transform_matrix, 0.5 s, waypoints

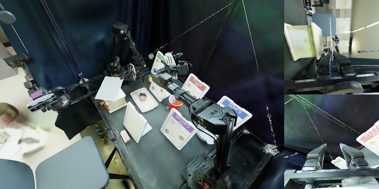R 234 32 366, 99 11 4, 9 -47 -88, 46. L -54 286 171, -98 -22 0, 0 0 100, 1. Camera -306 -332 772, 37 53 -77, 82 -58 0
right matrix: 0.072 0.088 0.993 0.234 -0.876 -0.471 0.105 0.032 0.477 -0.878 0.043 0.366; gripper: 0.046
left matrix: 0.218 0.002 -0.976 -0.054 -0.976 0.003 -0.218 0.286 0.002 1.000 0.002 0.171; gripper: 0.001

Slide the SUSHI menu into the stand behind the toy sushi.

right matrix: 0.072 0.089 0.993 0.233 -0.876 -0.470 0.106 0.032 0.477 -0.878 0.044 0.366
left matrix: -0.210 -0.125 -0.970 -0.087 -0.771 0.631 0.086 0.253 0.601 0.766 -0.229 0.240; gripper: 0.000
